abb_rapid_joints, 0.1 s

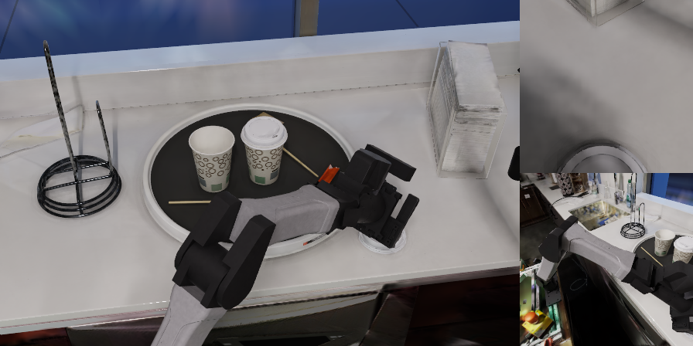R joints -45 131 104 -10 0 0, 432 -426 41, 57 -56 -60, -70 -71 0, 74. Camera -435 -180 965, 74 -2 -67, -2 -100 0
MoveAbsJ [-44.6,130.7,103.7,-9.8,-0.1,0.0], vmax, fine, tool0;
g_MoveTo 74.0;

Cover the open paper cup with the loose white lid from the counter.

MoveAbsJ [-44.6,130.9,104.0,-10.4,-0.2,0.0], vmax, fine, tool0;
